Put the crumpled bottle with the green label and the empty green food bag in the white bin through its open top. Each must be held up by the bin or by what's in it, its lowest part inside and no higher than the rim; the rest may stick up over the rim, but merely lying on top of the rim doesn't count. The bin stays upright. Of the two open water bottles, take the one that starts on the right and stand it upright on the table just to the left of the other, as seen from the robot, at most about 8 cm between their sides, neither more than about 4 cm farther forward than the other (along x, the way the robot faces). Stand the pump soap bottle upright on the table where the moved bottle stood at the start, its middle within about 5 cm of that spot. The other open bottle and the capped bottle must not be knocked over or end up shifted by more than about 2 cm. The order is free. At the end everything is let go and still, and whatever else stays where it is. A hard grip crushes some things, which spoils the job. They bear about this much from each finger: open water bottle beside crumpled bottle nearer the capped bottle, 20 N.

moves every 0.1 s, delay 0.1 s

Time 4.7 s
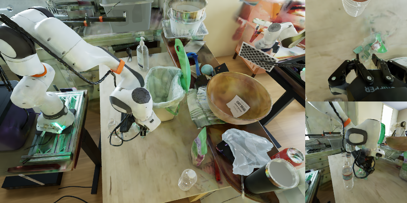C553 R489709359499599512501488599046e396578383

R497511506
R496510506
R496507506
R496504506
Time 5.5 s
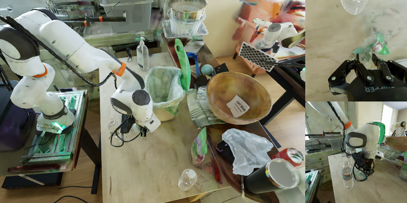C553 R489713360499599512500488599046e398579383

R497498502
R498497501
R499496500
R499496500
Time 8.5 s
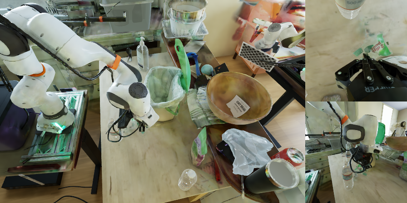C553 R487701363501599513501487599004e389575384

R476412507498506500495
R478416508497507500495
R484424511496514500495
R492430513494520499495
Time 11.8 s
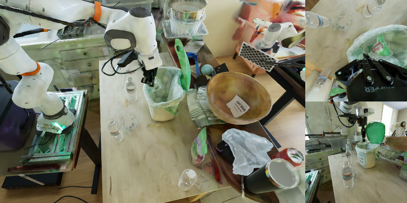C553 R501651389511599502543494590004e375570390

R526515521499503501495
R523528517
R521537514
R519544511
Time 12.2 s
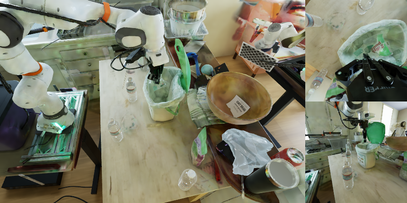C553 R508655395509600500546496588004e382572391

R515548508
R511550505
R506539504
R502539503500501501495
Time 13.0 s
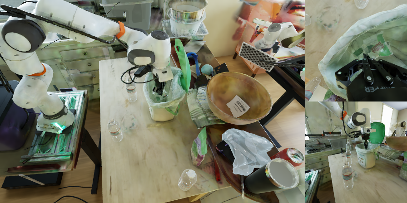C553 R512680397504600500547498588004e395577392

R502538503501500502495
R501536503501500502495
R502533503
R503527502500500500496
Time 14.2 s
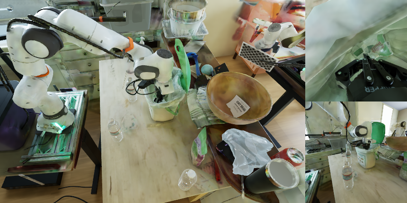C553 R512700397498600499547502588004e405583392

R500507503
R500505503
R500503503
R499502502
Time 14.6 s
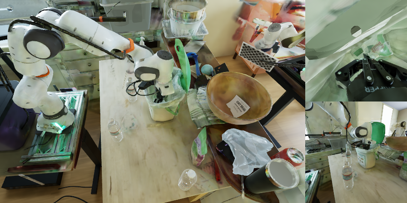C553 R513702397498600499547502588004e406584392

R499502502
R498502502
R498501501
R498500500
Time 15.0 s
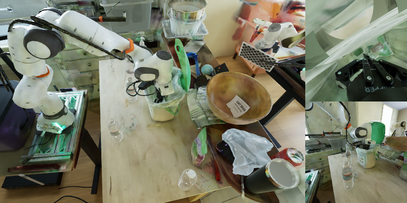C553 R513703398500600499547501588004e406584392

R498499498
R498498498
R498497499
R498497500
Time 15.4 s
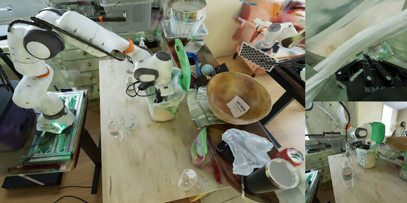C553 R513703398500600500548500588004e406584392

R499497501
R499498500
hold
hold
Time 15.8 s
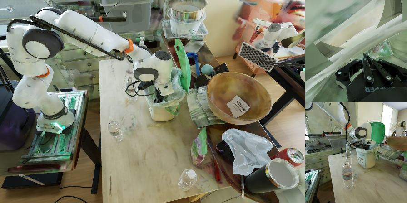C553 R513702398500600500548500588004e406583391

hold
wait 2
R500500500500500501540
R500499500500500501540
R500484500500500499539
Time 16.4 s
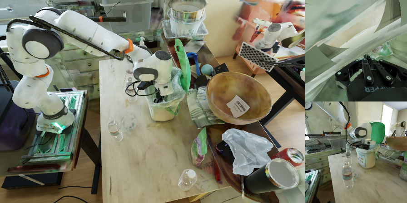C553 R512702398500600500548500588011e405583391

R499470500500500498530
R499448500501500495522
R497432499501500494513
R494422499501500494500
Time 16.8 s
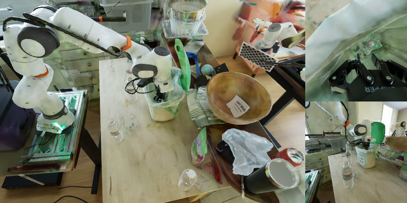C553 R514694398504600500548498588044e401581391

R491419500501499494500
R489421500501499496500
R488424500
R490435489
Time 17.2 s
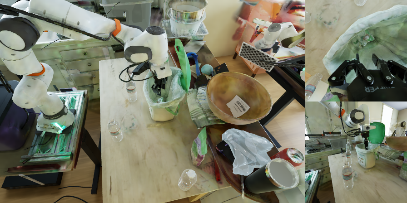C553 R512670396511599498548496588046e389575391

R494446479
R498463474501491501500
R501476473500483502500
R503485473499476502500
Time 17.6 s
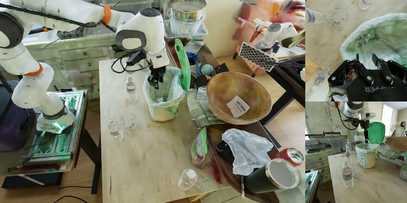C553 R509653390512599497546497589046e382572391

R504488473499473501500
R505488470499472501500
R504487467498471501500
R504486464498471500500
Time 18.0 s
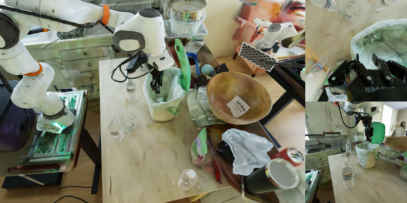C553 R509650380512599496523501597046e381572389

R504487461498471500500
R505488461498471500500
R507490461498471500500
R510492463498471500500
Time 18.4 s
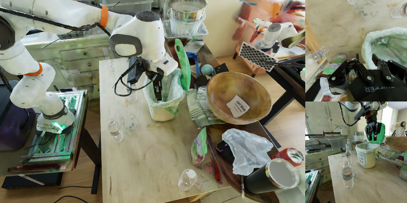C553 R508647367513599494496507600046e381572388

R513494464498471500500
R518497466498471500500
R522500467498471500500
R527503468498471500500
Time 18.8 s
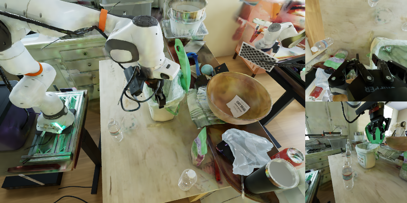C553 R508645355514599493469511594046e381572386

R531504469498470500500
R535506470498470499500
R537507470498471499500
R540509471498471499500
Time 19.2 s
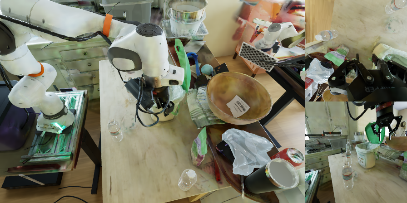C553 R512646345515599493444515582046e386574383

R543510472498471498500
R545512474498471498500
R547513475498471498500
R549514476497470497500
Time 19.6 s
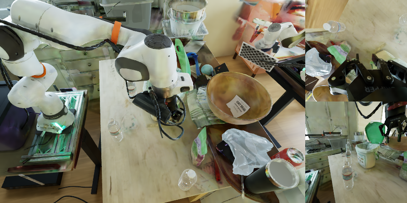C553 R519648337516598493424517563046e394577380

R549514478497470497500
R549514480498470497500
R548513482498471497500
R547513484498471497500
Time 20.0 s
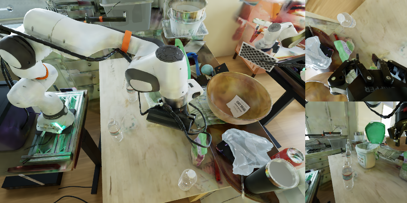C553 R528652330518598494410519539046e402583376

R546513485498472498500
R546513487500479498500
R545513488501487498500
R543513490502492499500
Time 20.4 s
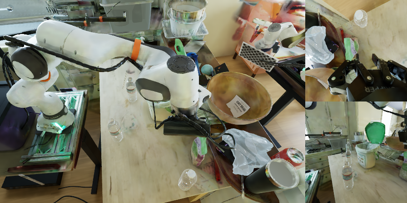C553 R537655325521598494404521517046e410590371

R539512492502495499500
R532509495502496499500
R529508497502496498500
R526507498502496498500
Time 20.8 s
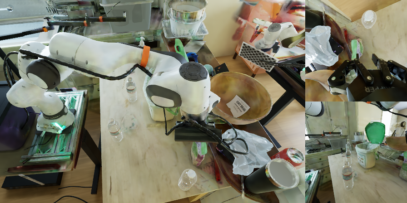C553 R544657322521598495403521515046e417598368

R524506500502496499500
R522506500502496499500
R522507500502497499500
R522508500502497498500
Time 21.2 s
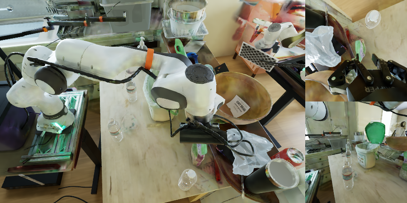C553 R547658321521598495403521515046e421604367

R521508501502497498500
R518507502502497499500
R514506503502497499500
R513505503501497498500e510520497
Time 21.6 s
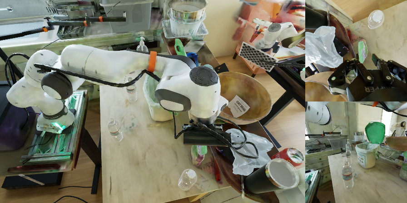C553 R550659320521598496403521514046e424609365

R511505504501497498500
R510505504501497499500
R509503503501497498500
R508499502501498498500
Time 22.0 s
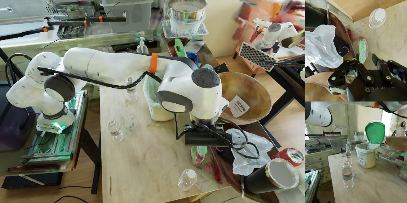C553 R551661321520598496403521514046e426611365

R506496501
R503493501
R501495501
R499497501
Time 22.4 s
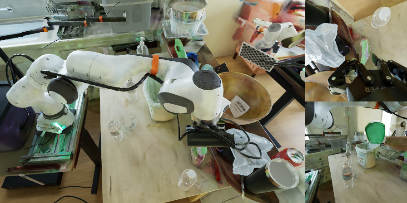C553 R553660321522597497403522512046e427614365

R498500501
R498501500
R498501500
R498501500
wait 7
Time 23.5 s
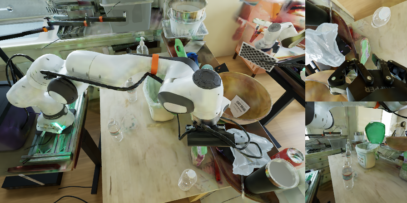C553 R553660321522597497403522512046e427614364

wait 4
R503509499
R505518498500499500500
R508524497
R510524496
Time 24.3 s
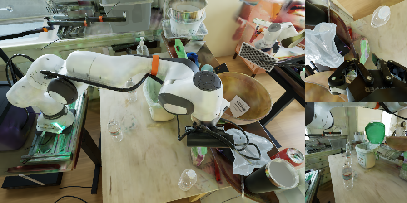C553 R553662321521598498403521512046e427614364

R511523496
R511520496
R510516497
R510513497
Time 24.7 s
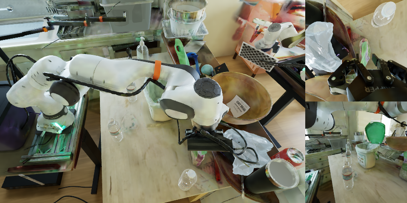C553 R554668321520598498403520512046e428616364

R510512498
R510512498
R510513498
R510511498
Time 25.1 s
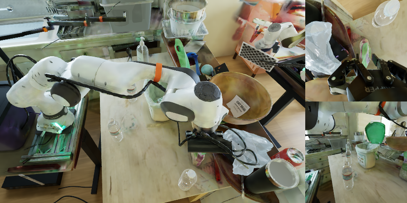C553 R554671320520598498403520512046e428617364

R509508498
R508505499
R508503499
R508503499
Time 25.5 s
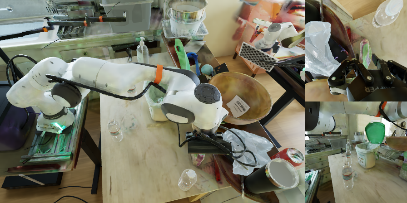C553 R555673320520598498403520512046e429618364

R507503499
R506503500
R505501500
R504499500
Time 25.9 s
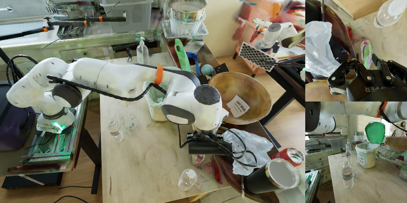C553 R556674320521598498403521512046e429619364

R502498500
hold
hold
hold
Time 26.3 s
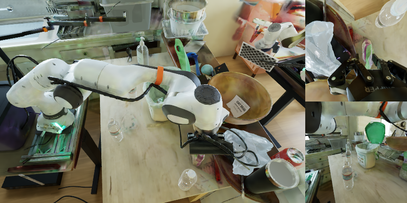C553 R557674320522597498403523511046e430620364

hold
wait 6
R499500501500499501460
R499500501500499500460
R500500500500499500460e499498500
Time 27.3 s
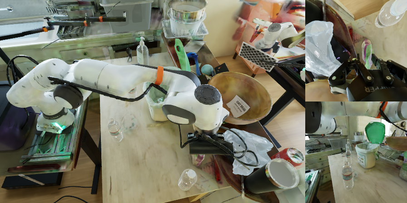C553 R557674320522598498403522511038e430620364

R500500500500500500467
R500500500500500500476
R500500500500500500484
R500500500500500500492
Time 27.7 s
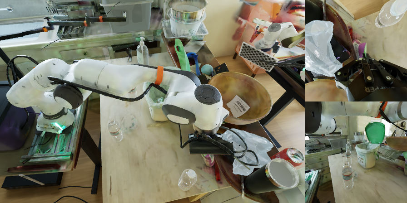C553 R557673320522598498403522511007e430620364

R500500500500500500493
R500500500500500500494
R500500500500500500495
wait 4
R494488503
R487476507
R477458513
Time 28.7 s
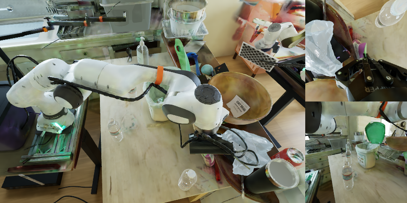C553 R557673320522598498403522511005e429619364

R468443518
R461433523
R457428526
R455429529
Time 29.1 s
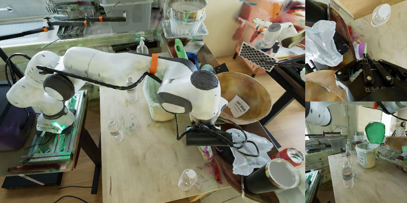C553 R551659323522598498403522510005e424608366

R454433530
R453437530500503500495
R452440529500505501495
R448445530501507502495
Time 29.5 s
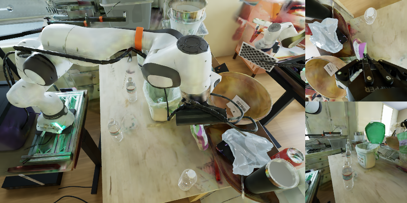C553 R541638330523597498403523509005e414593371

R446449529501509503495
R449457527500509503495
R453464524500509503495
R465480515500508502495
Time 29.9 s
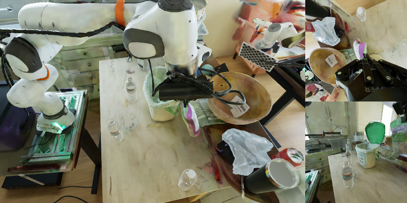C553 R530621339522598498403522513005e404584375

R476493507499506502495
R484502501499505502495
R489506499499505502495
R491505498499505502495
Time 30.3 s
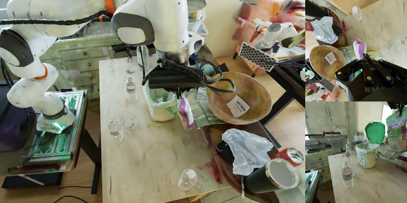C553 R524617342521598498403521515005e399580378

R491503498499504501495
R492500498498503501495
R494498499
R497498499
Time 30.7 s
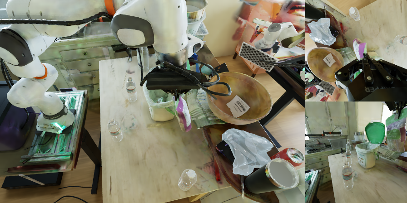C553 R523618342519598497404519518005e398580378

hold
R502500499
R503501498
R503501498
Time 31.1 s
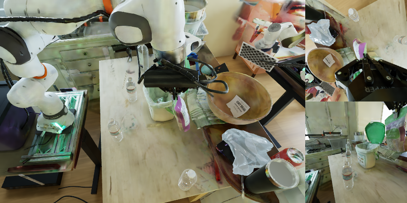C553 R521617342519598496404519518005e397579379

R503501499
R503500499
R502500500
R502500500
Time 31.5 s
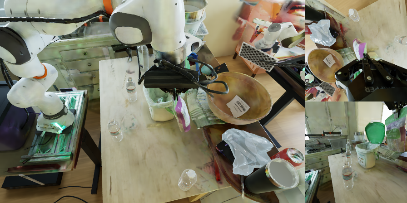C553 R522618342519598496404520518005e396579379

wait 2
R494493510501501500495
R487486520501503500495
R481481532501504501495
R474479541501505501495
R469481545500505502495
R469486548500504503495
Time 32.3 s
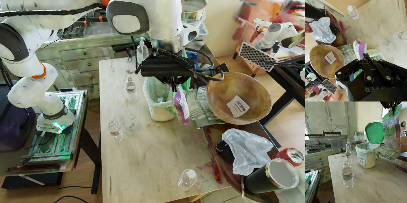C553 R520613350521598496405521522005e393577381

R470491549500504503495
R472494549501504503495
R475499549501504503495
R476501549500504503495
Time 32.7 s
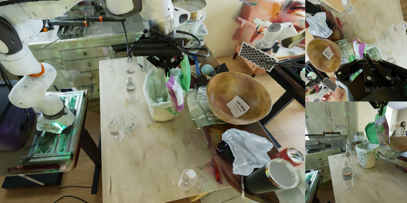C553 R515609364520598495405520525005e387574386

R477503549500504503495
R481503535500503503495
R481507534500503503495
R482511534500503502495
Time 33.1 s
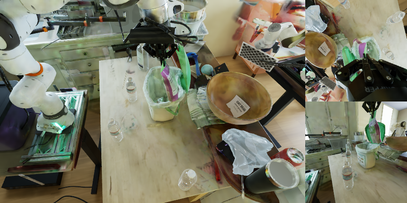C553 R511609378519598495406519527005e383572389

R482515538499503502495
R484524538499503501495
R486531534
R487537529
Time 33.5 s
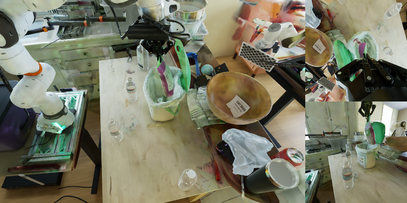C553 R509614388517598495406517530005e380571391

R488542519
R489546513
R490548508
R491534505
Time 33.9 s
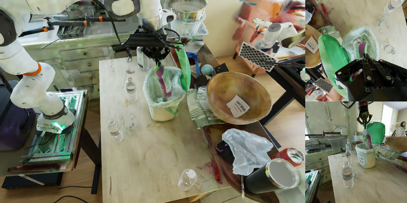C553 R508626395516599495406517530005e377571392

R491533504
R492534504
R492540505
R492531504
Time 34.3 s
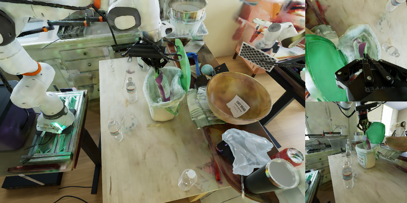C553 R508638395516599495406517530005e376570392

R492531504
R493528504
R494528504
R495526504
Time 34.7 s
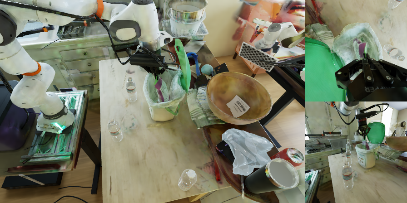C553 R507648396516599495406517530005e376570392

R496522504
R497518504
R498515504
R499512504
